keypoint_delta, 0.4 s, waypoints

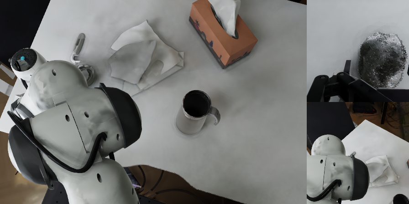R -328 1168 350, 1 100 -1, -92 1 40, 85. Camera 1208, 0 96 28, 100 0 0

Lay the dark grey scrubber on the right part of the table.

R499521501462501518536500486
